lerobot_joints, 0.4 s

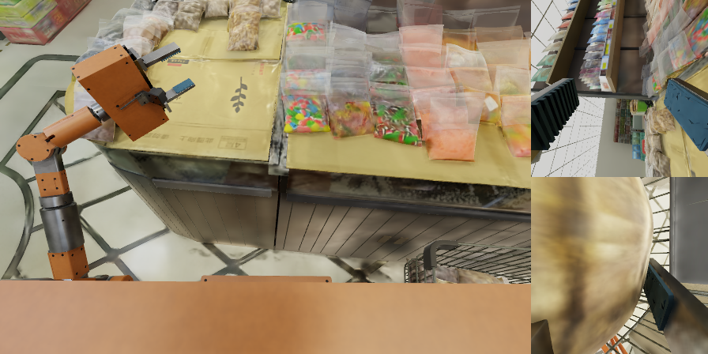R joints 95 -104 8 -97 5 41 -83, 14 -772 -266, 0 -67 -74, -32 -71 63, 35. L joints -102 -91 87 -122 113 -62 -47, 512 174 263, 62 -78 10, 6 -8 -99, 73. Torso joints 100. Base. Camera 63 0 575, 53 0 -85, 1 -100 0
{"right_j1.pos": 94.6, "right_j2.pos": -104.5, "right_j3.pos": 8.0, "right_j4.pos": -97.0, "right_j5.pos": 5.4, "right_j6.pos": 40.7, "right_j7.pos": -83.1, "right_grip.pos": 40, "left_j1.pos": -102.0, "left_j2.pos": -91.5, "left_j3.pos": 86.8, "left_j4.pos": -121.7, "left_j5.pos": 113.1, "left_j6.pos": -61.9, "left_j7.pos": -46.9, "left_grip.pos": 83, "t1.pos": 100.0, "forward.pos": 0.0, "left.pos": 0.0, "turn_left.pos": 0.0}

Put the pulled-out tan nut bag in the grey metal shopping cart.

{"right_j1.pos": 94.5, "right_j2.pos": -104.3, "right_j3.pos": 7.8, "right_j4.pos": -95.5, "right_j5.pos": 5.4, "right_j6.pos": 39.2, "right_j7.pos": -83.4, "right_grip.pos": 0, "left_j1.pos": -102.0, "left_j2.pos": -91.5, "left_j3.pos": 86.8, "left_j4.pos": -121.7, "left_j5.pos": 113.1, "left_j6.pos": -61.9, "left_j7.pos": -46.9, "left_grip.pos": 81, "t1.pos": 100.0, "forward.pos": 0.0, "left.pos": 0.0, "turn_left.pos": 0.0}
